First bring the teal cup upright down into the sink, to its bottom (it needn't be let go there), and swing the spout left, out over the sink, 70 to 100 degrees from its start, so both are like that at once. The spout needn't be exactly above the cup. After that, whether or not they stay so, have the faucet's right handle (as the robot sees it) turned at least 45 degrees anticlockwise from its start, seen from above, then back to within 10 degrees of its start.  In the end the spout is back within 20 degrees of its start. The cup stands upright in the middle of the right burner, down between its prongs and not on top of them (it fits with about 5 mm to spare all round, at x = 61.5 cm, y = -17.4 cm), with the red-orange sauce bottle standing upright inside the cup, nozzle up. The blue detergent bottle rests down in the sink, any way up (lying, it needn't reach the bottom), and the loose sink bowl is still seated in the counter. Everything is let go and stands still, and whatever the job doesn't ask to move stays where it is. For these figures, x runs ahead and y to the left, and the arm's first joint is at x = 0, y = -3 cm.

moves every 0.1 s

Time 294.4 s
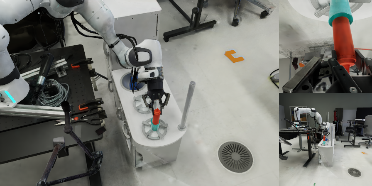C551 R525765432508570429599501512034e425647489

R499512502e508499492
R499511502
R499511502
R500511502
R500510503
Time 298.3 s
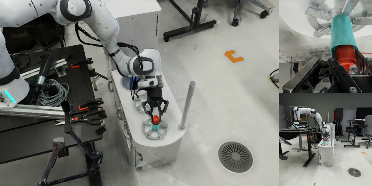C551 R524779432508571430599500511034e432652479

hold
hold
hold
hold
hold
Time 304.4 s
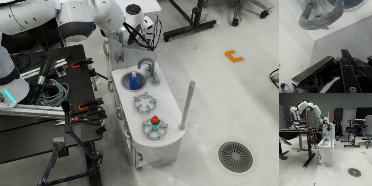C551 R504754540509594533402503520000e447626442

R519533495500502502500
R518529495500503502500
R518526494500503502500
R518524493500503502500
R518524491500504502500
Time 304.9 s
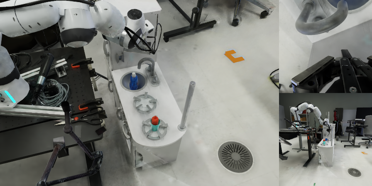C551 R505760540508594533401502517000e447632443

R517524491500504502500
R516524491500504502500
R516522491500504502500
R516519491500505502500
R516517490500505502500
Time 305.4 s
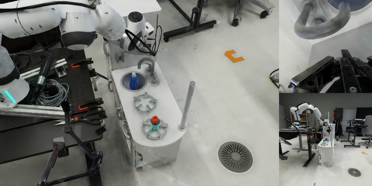C551 R505763541507594534401502516000e447636443

R516515490500505502500
R516514490499505502500
R515514490499505502500
R515514490499505502500
R514512492500504501500
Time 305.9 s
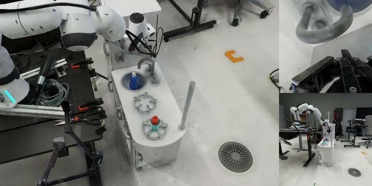C551 R507765540507594533402500518000e447637443

R512509494
R508505495
R504502497
R502499498
R500497499
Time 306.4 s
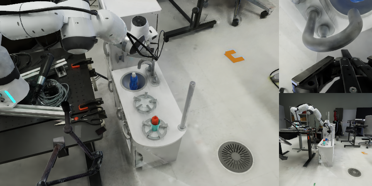C551 R509768538507594533402500521000e447640443

R499497500
R498498500
R498498500
R499498499
R499498499
R499498498
R499498498
R499498498
R499498499
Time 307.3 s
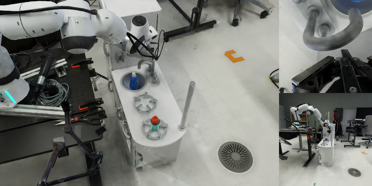C551 R510767538508594533402501520000e447640444

R498498499
R498499499
R498499499
R498500500
hold
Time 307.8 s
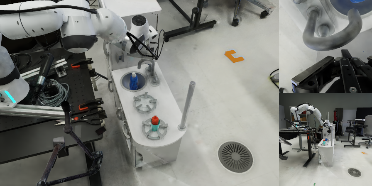C551 R509767538507594533402501520000e447639444

hold
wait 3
R502499492
R504499483
R501499474
R498499468
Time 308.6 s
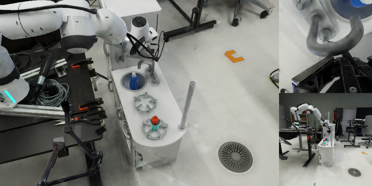C551 R510767534508594532402501521000e448638442

R497498466
R498498467
R501497469
R504497472
R507497477
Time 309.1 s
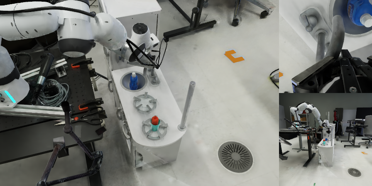C551 R511768522507594532403500523000e448636434

R509497481501497499500
R510497486501497499500
R510497490
R510496493
R510496496
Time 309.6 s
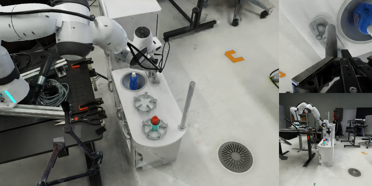C551 R514767516509594532402501522000e448635430

R510497498
R511498498
R511499499
R512500500
R505498500500502501514
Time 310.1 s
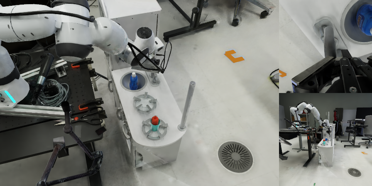C551 R517766514509594532402502522001e448635429

R498495500500505502510
R487490498499510502527
R477485496497514502519
R470480493496517501537e494450521
R467477492494517501528e491444528
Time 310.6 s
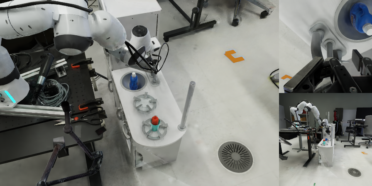C551 R511764513511595530407499537034e447629431

R474480494495512500520
R476480495495511500531
R478482496496510501523
R477485496497510501520
R480489499498507501513
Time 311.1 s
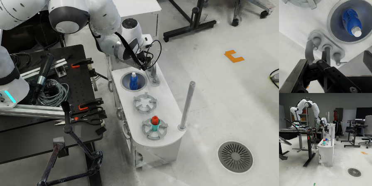C551 R504758510514596523414500551068e444615439

R482491500498506501521
R484493502498504500517
R485494504499504500514
R486494505499503500505
R486494505499503501500
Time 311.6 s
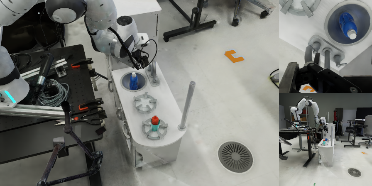C551 R500756508515597520419500558087e442609442

R486494505499503501500
R488496506
R490498506
R492500508
R494501508
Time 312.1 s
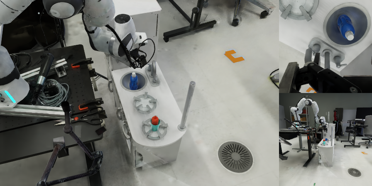C551 R498754507515597519421500561087e441606443

R495501509
R495501509
R496501508
R497501506
R499501503
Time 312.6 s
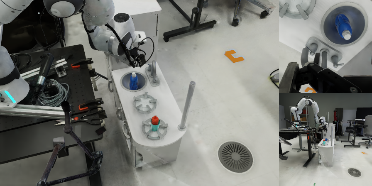C551 R497754509514597519420500560087e440606444

hold
hold
hold
hold
hold
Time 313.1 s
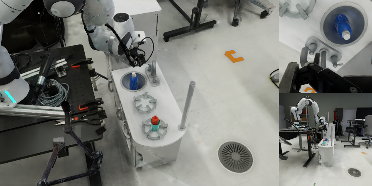C551 R497754509515597519420500560087e440606444

hold
hold
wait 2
R500501502
R500501502
R500501502
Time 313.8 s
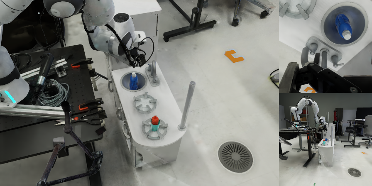C551 R497754509515597519420500560087e441606444

R500502501
R500502501
R501502500
hold
hold
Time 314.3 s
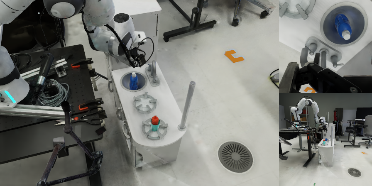C551 R497754509514597520420500560087e441607444

hold
hold
hold
hold
hold
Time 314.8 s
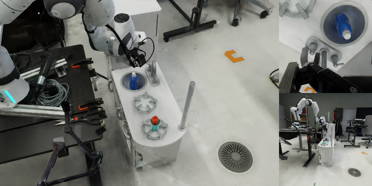C551 R497754509515597520420500560087e441607444

hold
hold
hold
hold
hold
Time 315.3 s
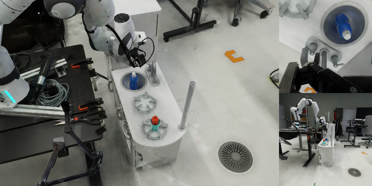C551 R497755509514597519420500560087e441607444

hold
hold
hold
hold
hold
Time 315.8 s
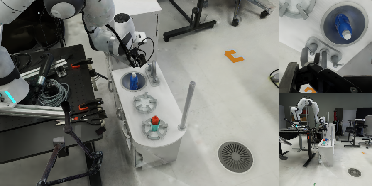C551 R497755509514597519420500560087e441607444

done
